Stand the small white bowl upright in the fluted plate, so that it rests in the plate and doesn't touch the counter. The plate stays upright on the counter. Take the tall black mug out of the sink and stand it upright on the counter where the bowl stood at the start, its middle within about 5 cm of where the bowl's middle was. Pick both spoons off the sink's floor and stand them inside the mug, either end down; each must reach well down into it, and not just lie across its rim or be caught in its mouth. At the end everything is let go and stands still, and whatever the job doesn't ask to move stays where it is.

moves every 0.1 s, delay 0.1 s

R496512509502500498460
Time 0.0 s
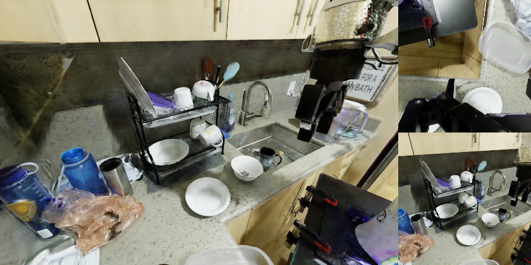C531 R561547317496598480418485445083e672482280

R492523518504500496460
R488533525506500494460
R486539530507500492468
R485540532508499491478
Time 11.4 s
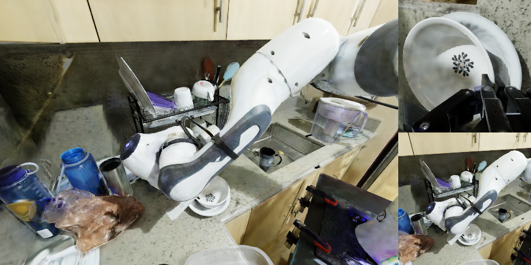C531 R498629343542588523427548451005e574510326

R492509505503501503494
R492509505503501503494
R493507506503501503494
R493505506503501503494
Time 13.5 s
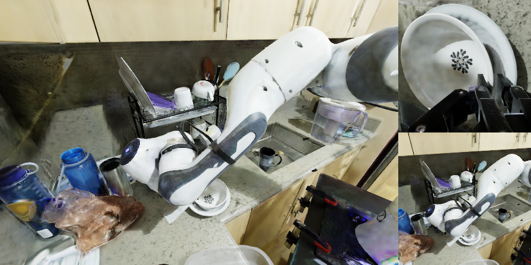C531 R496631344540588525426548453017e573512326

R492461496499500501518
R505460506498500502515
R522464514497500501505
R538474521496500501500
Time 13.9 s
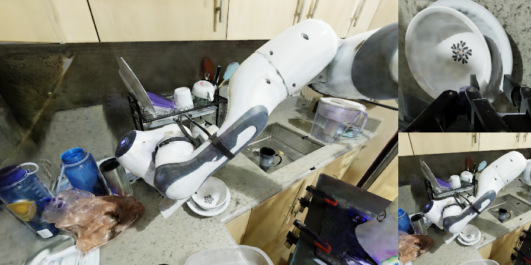C531 R494623347537589526424546454034e576508327

R549483526495499501500
R552488528494499502500
R554488526494499502500
R554488525494498502500
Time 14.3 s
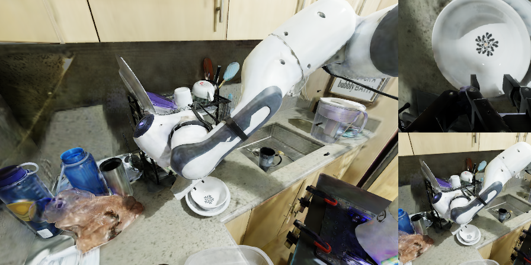C531 R504620357536590524422543454033e584500330

R554489524494498503500
R553489523495498503500
R553491523495498503500
R553493523495498503500
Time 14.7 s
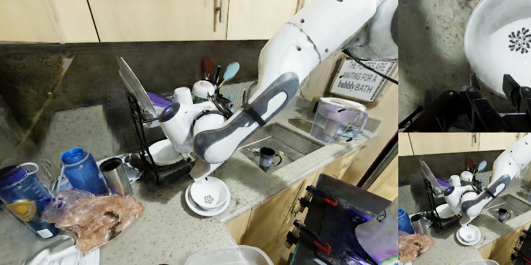C531 R514619365533592522421540453033e591493332

R552494523495499503500
R552496523495499503500
R551497523495499504500
R550497522495498504500
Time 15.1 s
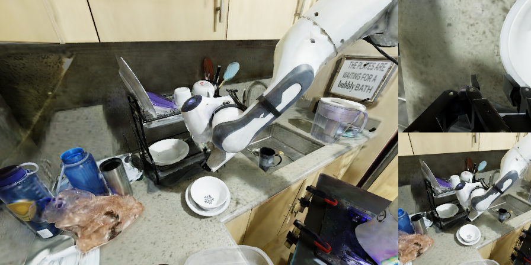C531 R526619375530593520420536452033e599488332

R550497522495498504500
R550497522495498504500
R549497521495499504500
R548498521495499504500
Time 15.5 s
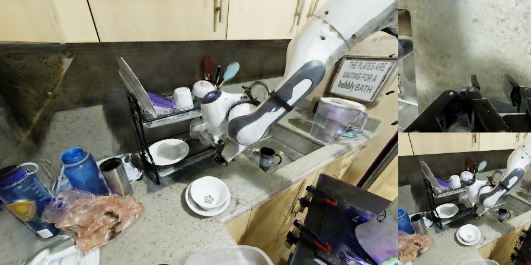C531 R539620386527595517419532451033e606484333

R548498521495499504500
R547498521495498504500
R547498521495498504500
R546499521496498504500
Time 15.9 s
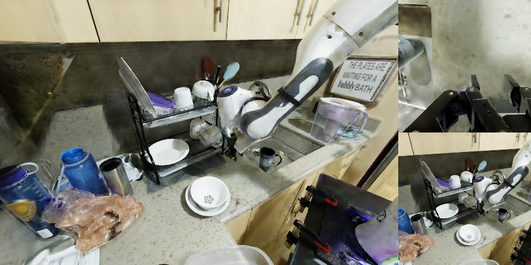C531 R551620395523596515418528450033e612482334

R545499521496499504500
R545499521496499504500
R545499521496499505500
R544499521496498505500
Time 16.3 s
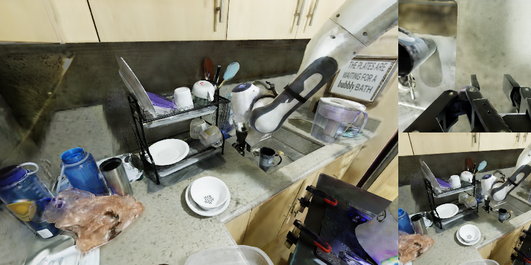C531 R562621404520597512417524450033e616481336

R544499521496498505500
R543499521496498504500
R542499520496499504500
R542499521496499505500
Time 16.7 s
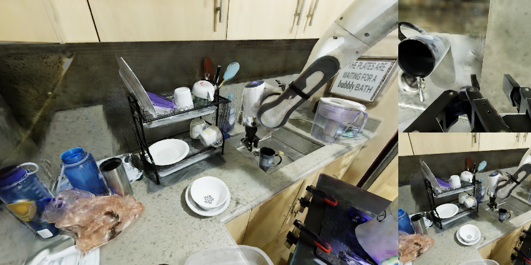C531 R573622413518598510416520449033e620481338

R541500521496499505500
R541501522496498505500
R539507521496498505500
R536513521496498505500
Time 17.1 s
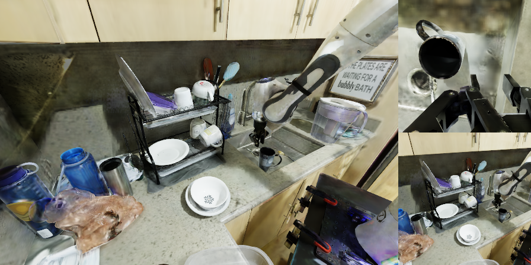C531 R586622422513599508416515448033e623481341

R525513513497498504500
R518520510498499503500
R511524507498499502500
R509526506498499502500
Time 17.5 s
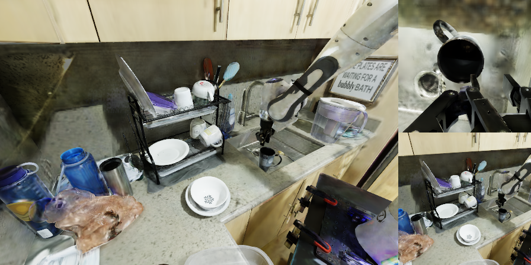C531 R592626425512599507415513448033e625483344

R507522505498498502500
R506519505
R505517504
R504515502
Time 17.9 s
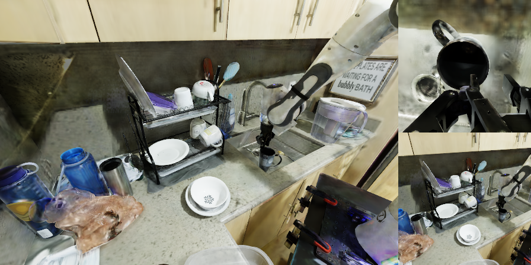C531 R593632426511599506416512448033e624485348

R503514502
R503513501
R504512502
R504511502
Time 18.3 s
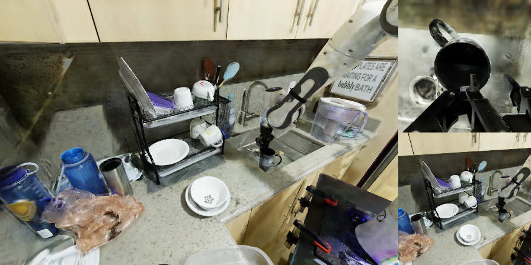C531 R593635427510599505415512448033e623487351

R504510501
R504507501
R503505501
R503502501
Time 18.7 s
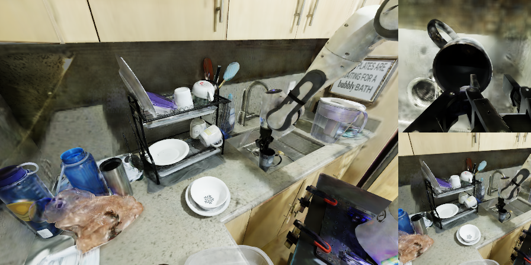C531 R593637427510599505415511448033e623488352

R503501501
R504501500
R504501500
R503501500
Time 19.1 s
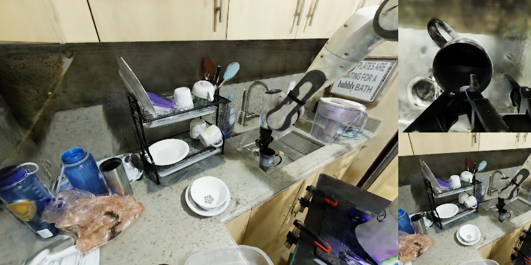C531 R594637427510599505416511447033e623489352

R503501499
R502501499
hold
hold
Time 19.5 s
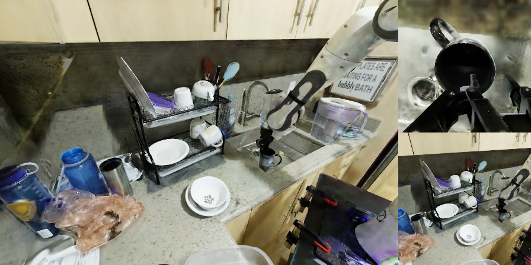C531 R594638427510599505416511447033e623489352

hold
R499500498
R499500498
R499500498
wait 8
R500514499
R499529498
R499535498
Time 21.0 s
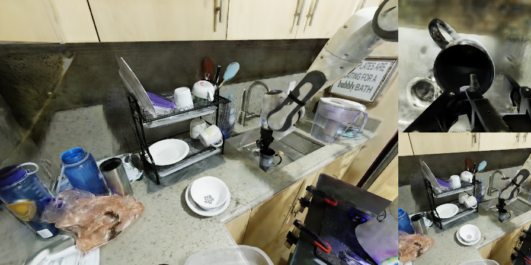C531 R594639426509599505416511446033e622490354

R500533500
R501526503
R501516506
R500508508
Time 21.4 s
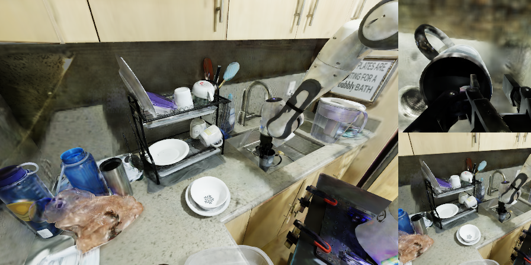C531 R594648424508600504417509446033e621493357

R500504508501502498466
R500503508501502498466
R500503507501502498470
R500503505501501498479
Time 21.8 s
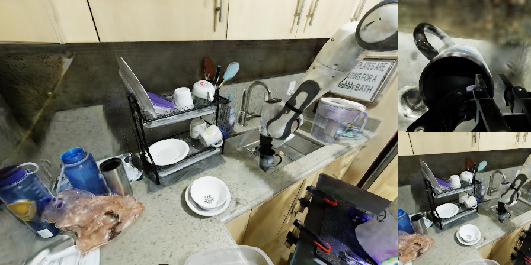C531 R594648426509600505416510447008e621494358

R500503503500501498489
R500502501500500499494
R501502500500500499494
R502502500500500500494
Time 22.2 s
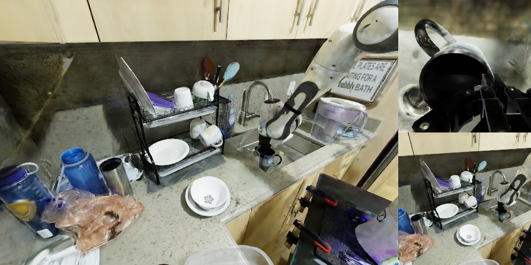C531 R593648426510599505416511447005e620494358

R502484500
R502466500
R502441500
R501418499
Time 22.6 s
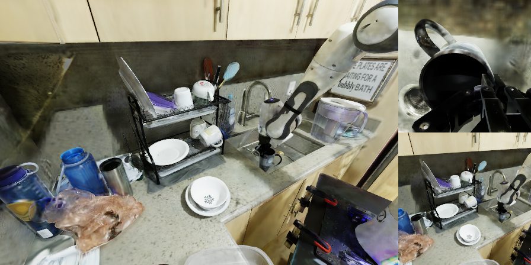C531 R594646427511599505416512447005e620492356

R500426497
R500418493
R502417489499498502494
R503415486498498502494
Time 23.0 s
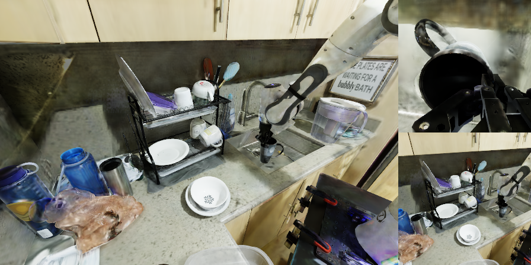C531 R593626430512599506415513449005e624485346

R503413486498497502494
R503433487499497502494
R502455488499497503494
R502476489499497503494
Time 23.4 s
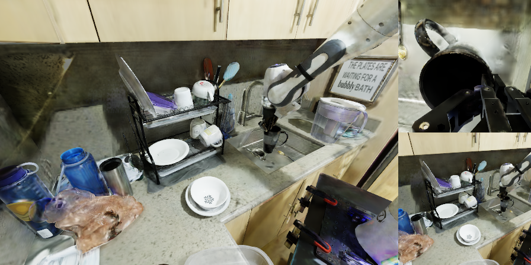C531 R593607429512599506415514449005e628478336

R502489489498497503494
R501493489498497502494
R501492490499497503494
R500490492499497502494
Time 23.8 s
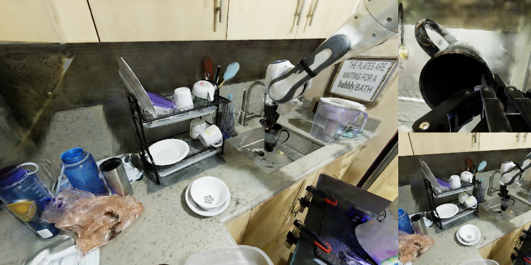C531 R593607428511599505415512448005e629477334

R501490494
R501492496
R501495498
hold
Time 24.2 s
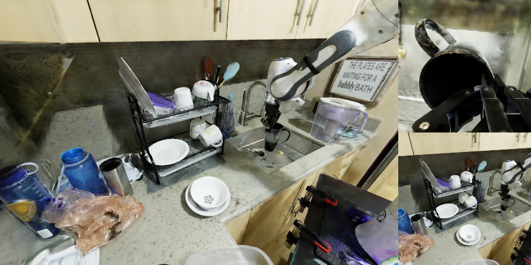C531 R594604426510599505416511447005e630476332

hold
R499503501
R499503502
R499502502
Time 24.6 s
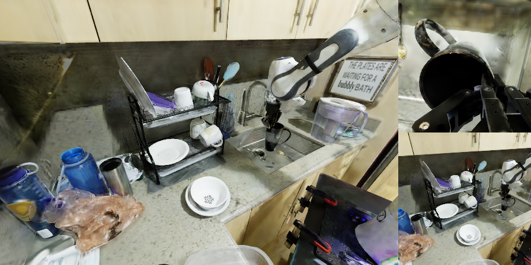C531 R594604426510599505416511446005e630476331

R499502502
R499502502
R499502502
R499502502
R499502503
R499501503
R499500503
R499499503
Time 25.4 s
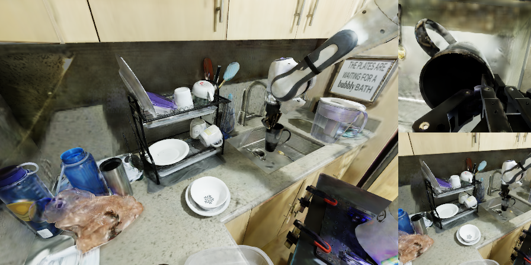C531 R594605426510599504416511446005e630476332

R499499503
R499499502
hold
hold
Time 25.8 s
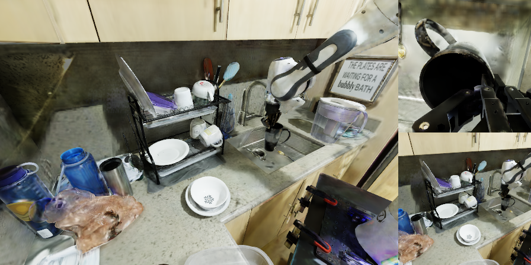C531 R594604427510599505416511446005e630476332

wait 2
R490500489
R479500478
R470500468
R465499460
R465498456
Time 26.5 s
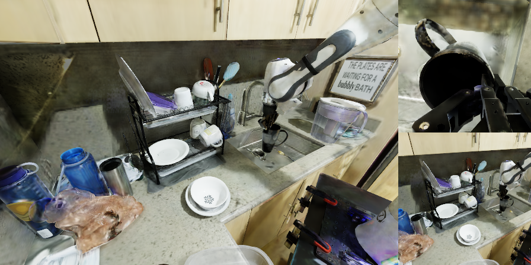C531 R586605422510599504417510446005e629476331

R469495456
R471494456
R472493455
R473493455
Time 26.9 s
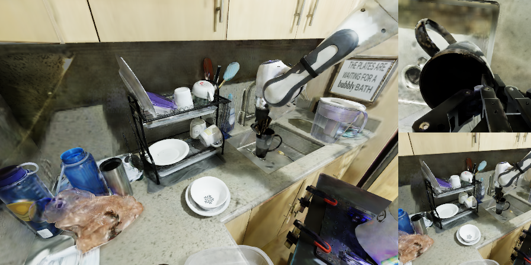C531 R575606411510599504417510445005e627476328

R473494455
R473494455
R474494456
R474494456
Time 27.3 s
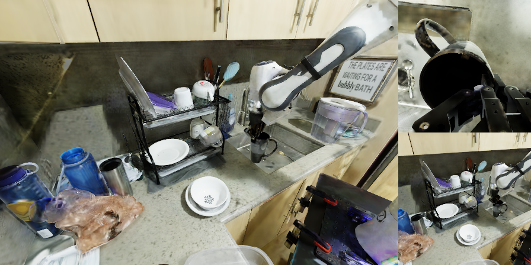C531 R564605400509599505417510445005e626475324

R474495456
R476495458
R485495468
R489497472
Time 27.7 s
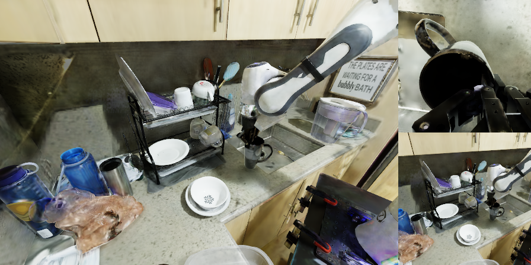C531 R554605390509599504417510445005e624475322

R492499475
R492500476
R493501478
R497505483
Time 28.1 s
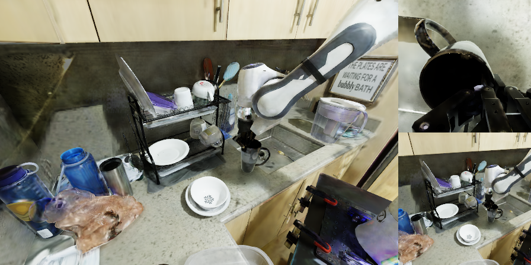C531 R550605385509599505417510446005e623475321

R501508488
R504510492
R504512494
R503512495
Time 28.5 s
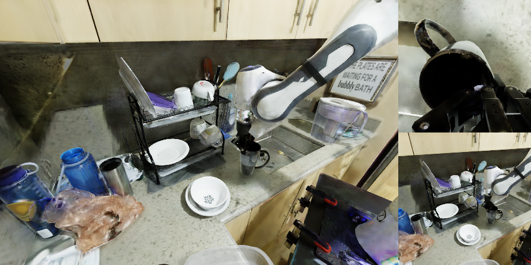C531 R550607383510599504416510446005e622475322

R502512496
R502510497
R502508497
R503505498
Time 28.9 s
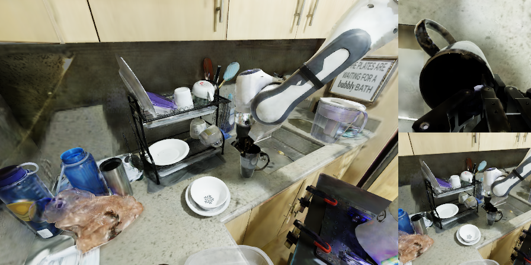C531 R549609382510600502416509446005e621475323

R503504498503501500494
R503502498503501500494
R503502498503500500529
R504502498503500499529
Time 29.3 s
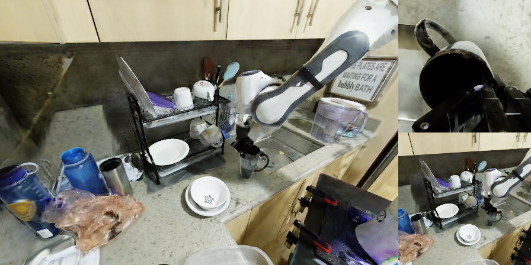C531 R549610382509600503416509447007e621476323

R504502498503500499527
R504502496502500499518
R504502496501500500508
R504501497
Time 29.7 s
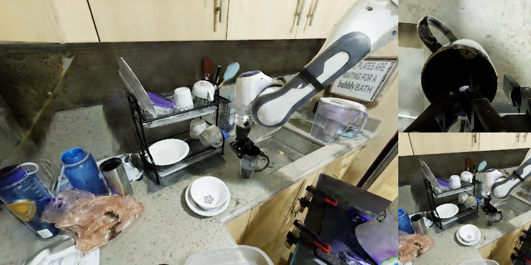C531 R549610382510599505416511447034e621475323

R503500499
R502500500
hold
hold
